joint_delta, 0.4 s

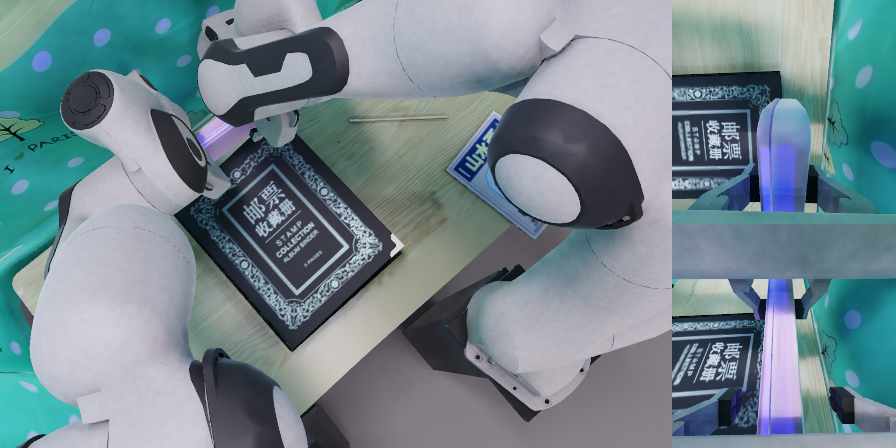R joints -23 17 34 -130 26 145 -56, 529 -88 176, 0 41 -91, 100 -1 0, 74. L joints -12 17 -10 -125 -18 145 -52, 526 1 177, 0 -24 -97, 100 0 0, 29. Camera 146 31 1056, 16 -14 -98, -64 -77 0

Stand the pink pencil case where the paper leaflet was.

R512485489494483494508502 L500501500501500500500493
